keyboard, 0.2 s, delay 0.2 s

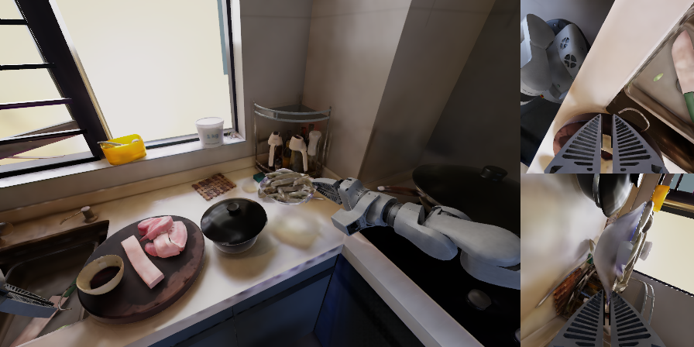R 179 404 549, -48 27 83, -44 -90 3, 8. L -470 499 220, 34 93 14, -83 23 51, 16. Base. Camera 582, 0 55 83, 100 0 0

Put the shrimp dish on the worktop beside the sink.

R> a33 r6 s23 k1 q6 x8 L> d30 r13 s5 k1 q9 l6 x1
